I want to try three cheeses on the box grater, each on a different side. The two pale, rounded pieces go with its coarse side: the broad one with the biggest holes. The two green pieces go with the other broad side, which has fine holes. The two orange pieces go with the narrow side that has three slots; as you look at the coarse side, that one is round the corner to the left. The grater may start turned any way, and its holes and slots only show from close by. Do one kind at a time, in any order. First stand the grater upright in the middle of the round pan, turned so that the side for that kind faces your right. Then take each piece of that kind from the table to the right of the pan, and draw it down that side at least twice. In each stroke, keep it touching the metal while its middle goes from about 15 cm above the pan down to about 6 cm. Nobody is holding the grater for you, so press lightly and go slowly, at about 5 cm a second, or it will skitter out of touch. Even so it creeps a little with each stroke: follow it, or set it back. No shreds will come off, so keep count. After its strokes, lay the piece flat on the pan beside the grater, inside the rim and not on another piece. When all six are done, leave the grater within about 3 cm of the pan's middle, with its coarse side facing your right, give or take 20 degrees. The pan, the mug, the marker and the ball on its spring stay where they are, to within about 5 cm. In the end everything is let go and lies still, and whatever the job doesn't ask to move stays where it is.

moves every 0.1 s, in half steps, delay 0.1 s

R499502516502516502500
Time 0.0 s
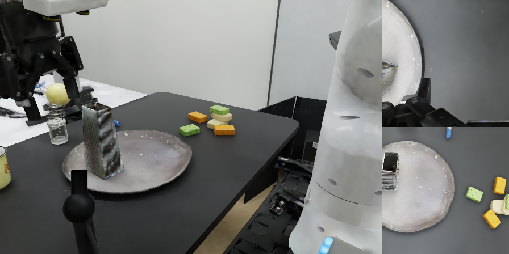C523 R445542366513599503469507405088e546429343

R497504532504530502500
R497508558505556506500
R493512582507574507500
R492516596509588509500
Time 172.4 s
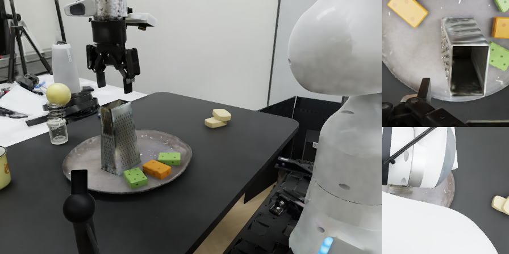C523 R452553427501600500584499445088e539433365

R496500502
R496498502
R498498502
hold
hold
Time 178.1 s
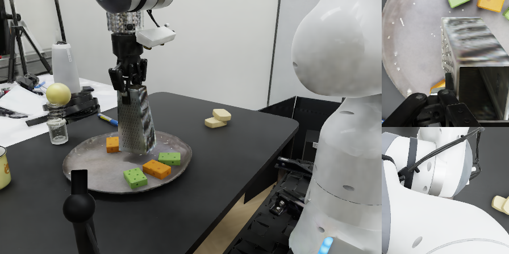C523 R460561439501600501457502410047e537435370

R490534501498524504490
R490542499496514502490
R492544497496506502490
R494542498
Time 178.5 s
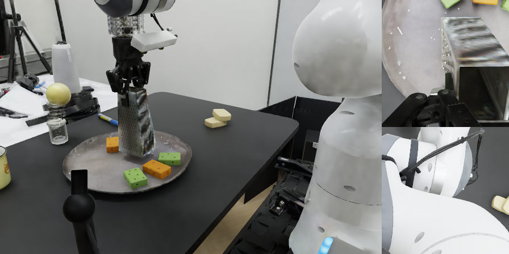C523 R460564439500600501448501414047e536436372

R496534500
R496526500
R498518500
R498514500
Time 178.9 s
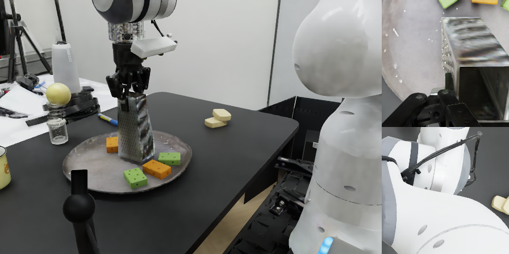C523 R459567439500600500448500414047e535437373

R498514500
R498514500
R498514500
R498510500
R498506500
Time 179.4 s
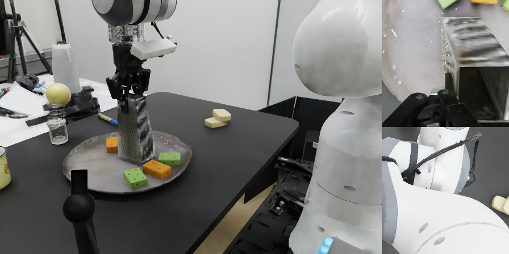C523 R459568439500600499448499415047e535437374

hold
hold
hold
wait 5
R500498500500500500529
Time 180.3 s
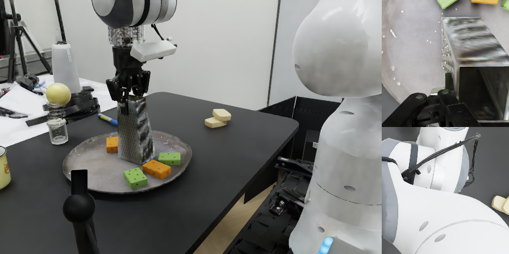C523 R459569439500600499448499415047e535438374

R500498500500500500529
R500498500500500500529
R502500498500500500522
R504502496500500498513
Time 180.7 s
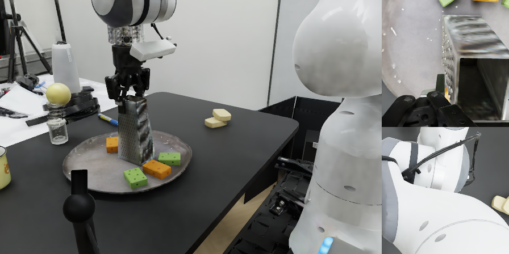C523 R459568439500600500448500415071e535438374

R504502496500500498505
R504502496
R504502496
R504502496
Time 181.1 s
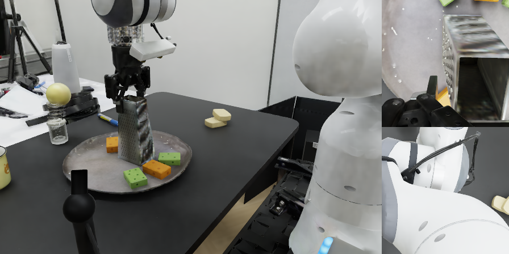C523 R459568439500600500448500415076e535438374

R504502496
R504502496
R504502496
R504502496
R504486496
R504470496
R504446496
R504426494
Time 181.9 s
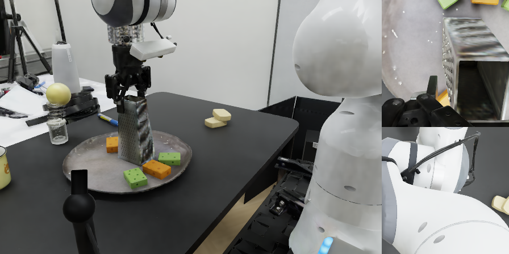C523 R460567439501600500448501415076e536437373

R500416498
R498416500
R511424519496506506500
R527432538496512506500
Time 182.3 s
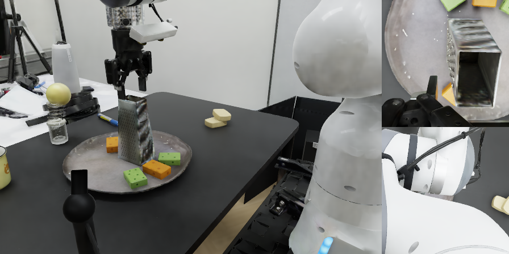C523 R461556439502600502447503415076e539434368

R559454569496520506500
R585474595496526506500
R600498608496532506500
R605514615494534505500
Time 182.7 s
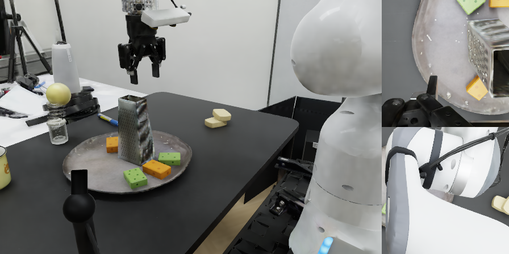C523 R473550451503600502436504423076e542433367

R599532614493536507500
R591546616495536508500
R583564615495536508500
R577576619497538508500
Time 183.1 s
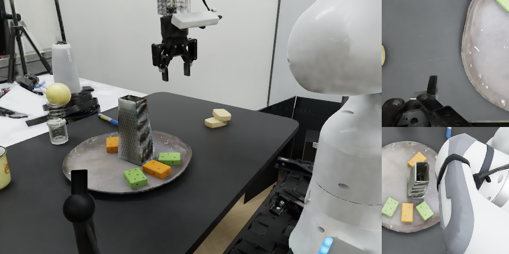C523 R492555466503600500423503437076e544435374

R575586620499538508500
R574592622499540508500
R576594625499540508500
R578594627501540508500
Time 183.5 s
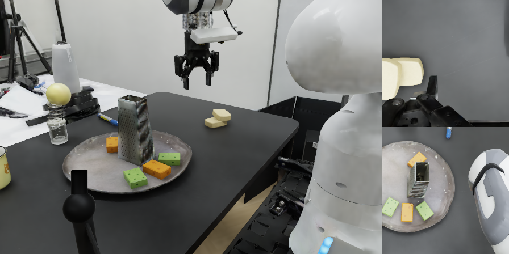C523 R507567481503600499412502453076e545441385

R578594629501538508500
R578594629501538508500
R565594616502532506500
R552594605502528506500
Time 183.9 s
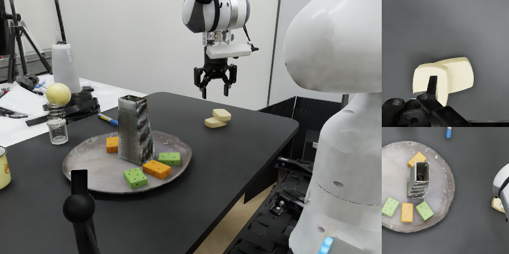C523 R522579495503600499405502470076e546450398

R529584583502518506500
R513572565501510508500
R500558544503506508500
R495546532503504508500
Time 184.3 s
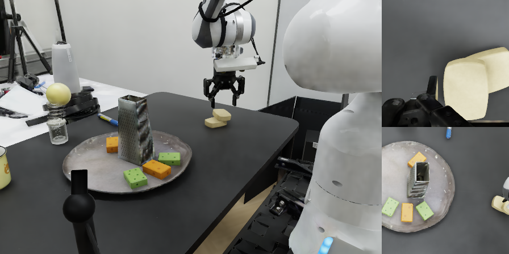C523 R528590502503600498403502476076e546458406

R492530523504502506500
R492518521504502506500
R492510523504502506500
R492508523504502506500
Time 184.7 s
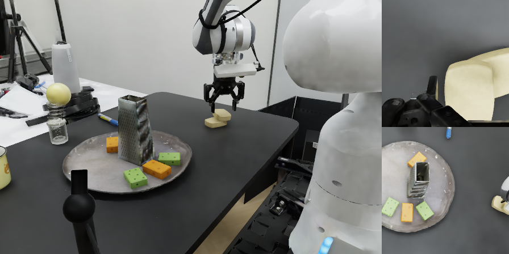C523 R528593502503600498403502476076e546460407

R494508522504502506500
R494508522504502506500
R495510518502502506500
R499508514
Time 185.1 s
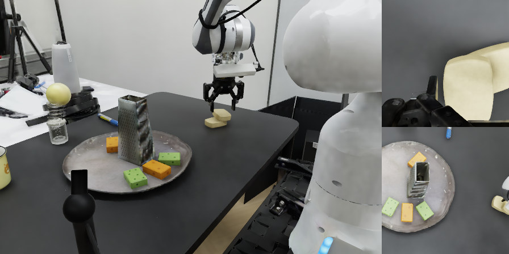C523 R527593504501600499402501478076e546461408

R501506508
R502502504
hold
hold
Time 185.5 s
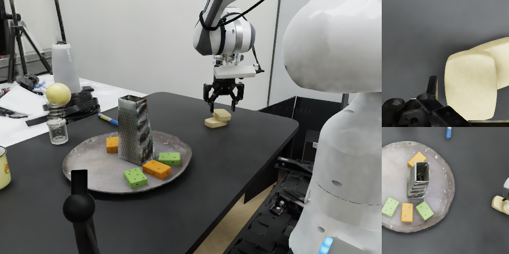C523 R527594506500600499402500478076e546462409

R498496498
R498498496
R498498496
R498498496
R498498496
R498498496
R500498496
R500498496
R502498496
R502498496
R502498496
R500498496
R500498496
R500498496
R502498502500490498500
R505498506500482498500
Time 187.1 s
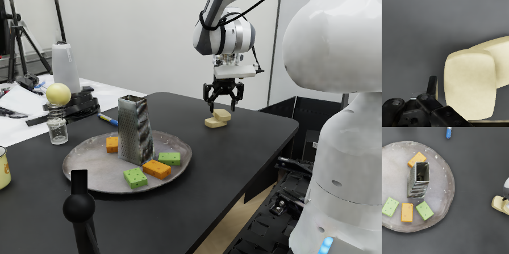C523 R527594506499600499403499477076e546462409

R505498506500482498500
R505498506500488498500
R505504508500494498500
R503510510
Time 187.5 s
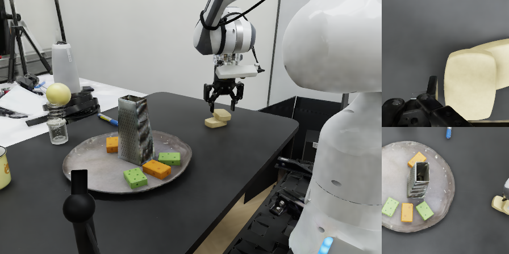C523 R527594506499600499404499471076e547462409

R503516512
R503524512
R501530514
R501532516
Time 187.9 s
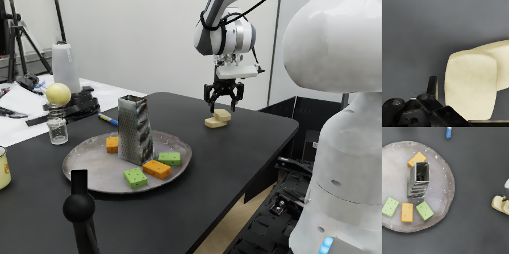C523 R527595505499600499404499471076e547463409

R501528516
R501520516
R501512516
R503508516
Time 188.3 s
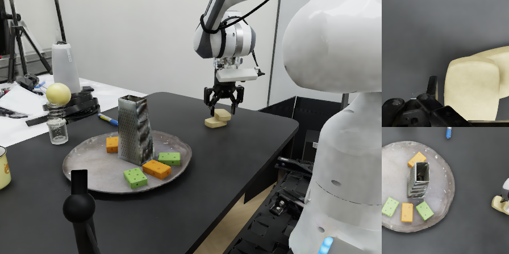C523 R527597505499600498404499471076e547463410

R503506516
R503506516
R501506516
R501506516
R501506516
R501508514
R501508512502498498460
R503508508502498498460
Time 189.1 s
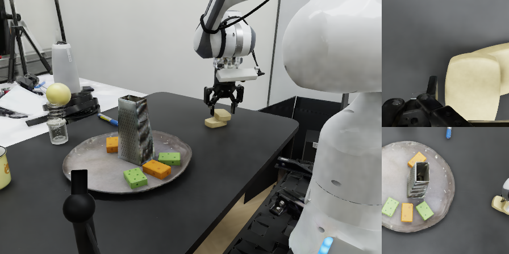C523 R527597506499600499405499470073e547464410

R502506506500498498460
R502504502500500498460
R502500500500500500460
R500500500500500500460
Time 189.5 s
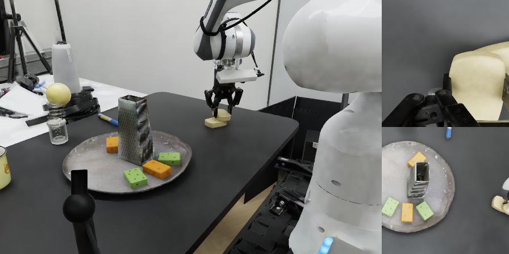C523 R527598507500600500405500469050e547465411

R500500500500500500460
R500500500500500500460
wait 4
R502484496
R502468494
R501448492500492500490
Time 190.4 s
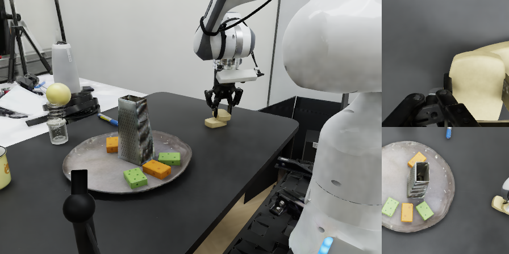C523 R527598507500600500405500469050e547464411

R501432490498482500490
R491412481496456502490
R484398473492434503490
R469402457492418503490
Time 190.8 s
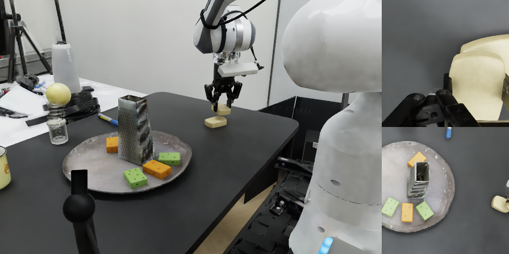C523 R526590508499600500412499453050e548461409

R458410446492410505490
R442428429494406505490
R431444414494404505490
R424454402494402505490
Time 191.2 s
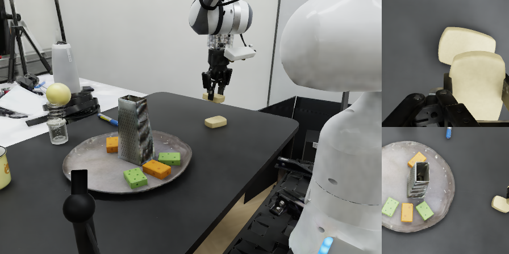C523 R517579504496600497442496418050e550456405

R424458394494402505490
R426458394494402505490
R430458394495402508490
R432458396497404508490
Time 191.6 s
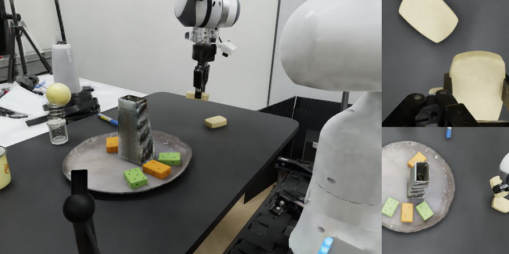C523 R502575493494600493489492401050e550452401

R434458396497404508490
R434458396497404508490
R434460396499402508490
R436462397499402510490
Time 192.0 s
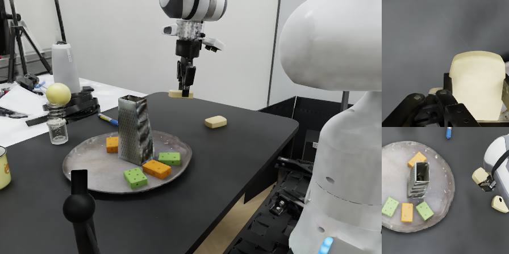C523 R489570482491599490538494408050e549449398

R438464397499404510490
R444468397501408510490
R448472397501412510490
R458480398500440506490
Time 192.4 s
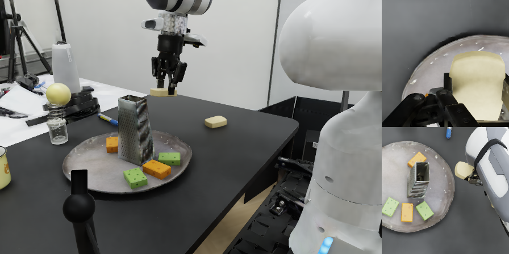C523 R476565471489599487576500435050e548447395

R466486399500466500490
R477492408498484498490
R487496417498492496490
R497496438
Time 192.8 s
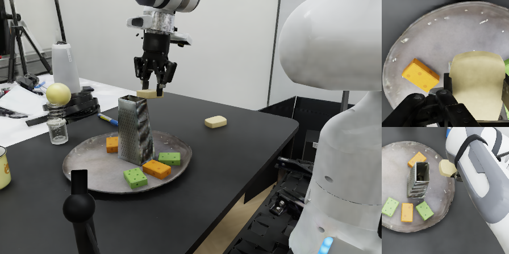C523 R469564461490598485585501447050e547445393

R504498454
R509496467
R508496471
R508496473
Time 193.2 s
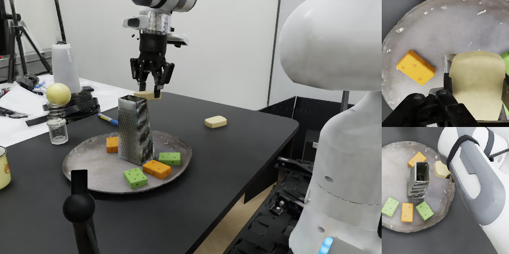C523 R468564459491598484586500448050e547444391

R508496473
R508496475
R508496481
R505498490
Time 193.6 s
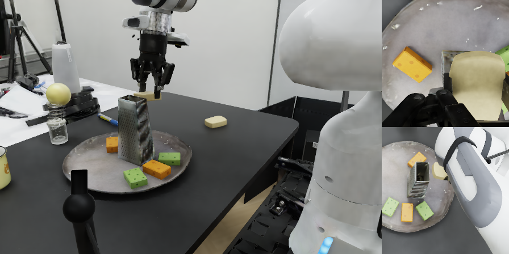C523 R469564456491598484585499447050e547443389

R502500496
hold
R498504504
R498504504
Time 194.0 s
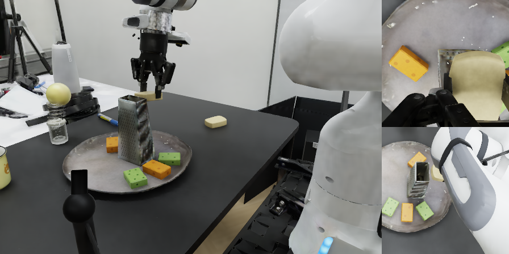C523 R470563455492599485585499447050e546442387

R496504504
R496504502
R494502502
R492508497
R491512493
R491518489500496502490
R491520487
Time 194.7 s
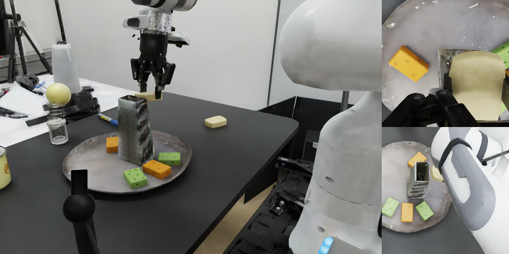C523 R469564454491598485585499448050e546442387

R495516490
R496510494
R498506498
R500504498
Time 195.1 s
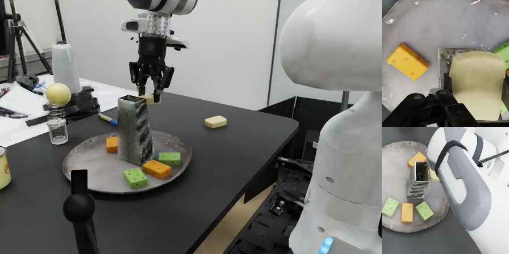C523 R469566453491598485586500448050e546442388

R500504498
R500504498
R498514500
R498522502
R498530504
R498534504
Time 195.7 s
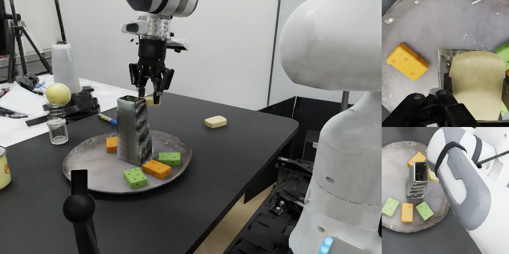C523 R468568453490598484586500448050e546443389

R500536506
R501538508
R503538510
R503536510
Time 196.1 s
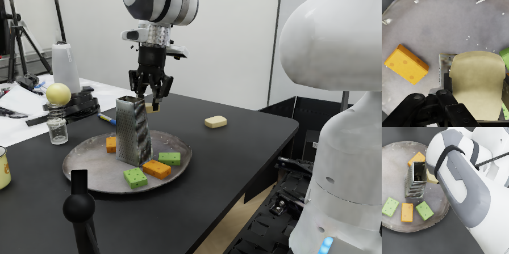C523 R467573453489598484586501449050e546445392

R501536510
R501534512
R501534512
R499534512
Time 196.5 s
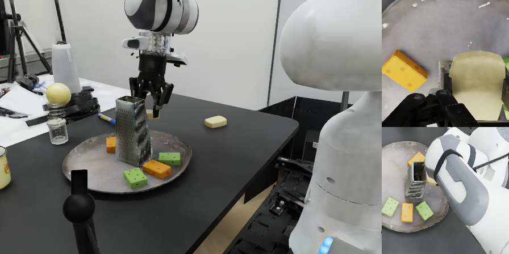C523 R468578453489598484586501449050e545447395

R499534512
R499534514
R497534514502504496490
R497534516502504496490
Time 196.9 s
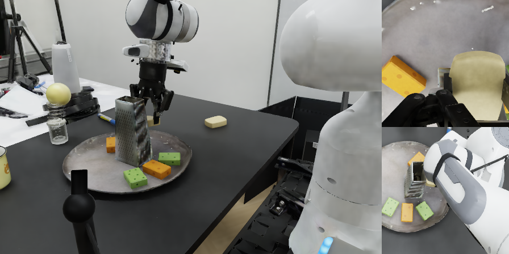C523 R468583453489598484587501450050e544449397

R497534516502504496490
R495534518502504494490
R495534518502504494490
R492534519502504496490
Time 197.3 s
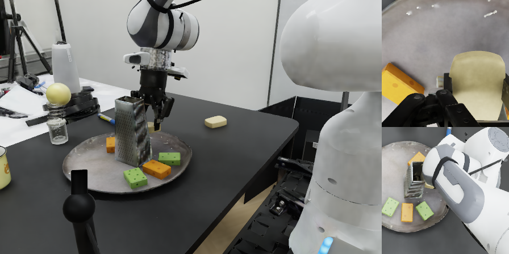C523 R468588453490598483587501450050e544452400

R498526528502504496490
R505520537502504496490
R514484527502504496490
R517452511502504496490
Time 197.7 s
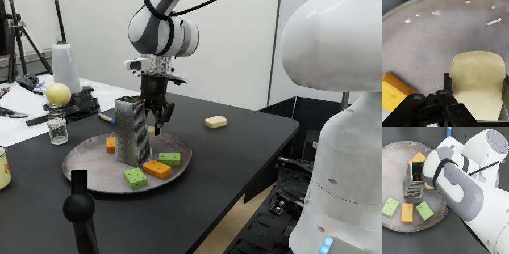C523 R468591455489598484586501449050e543453401

R512410501
R509374493
R509360487
R509358483
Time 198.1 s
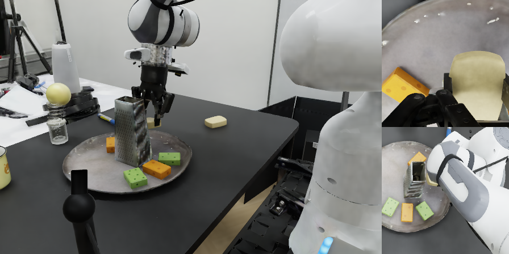C523 R467579456489598485586502448050e545449397

R512390479
R512420475
R514454479
R516476481
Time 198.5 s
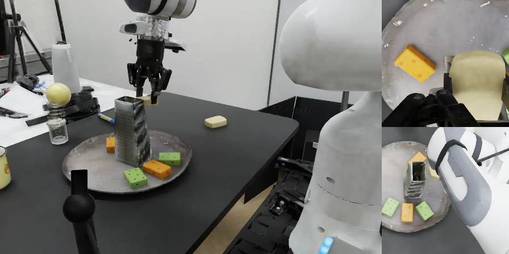C523 R466566455490598486586502448050e545443389

R517488485
R517490489
R515488489
R515488491
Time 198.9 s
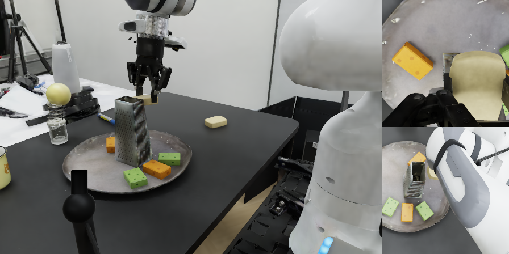C523 R467566454490598485586501448050e546442388

R513488493
R508490495
R504492496
R502496496
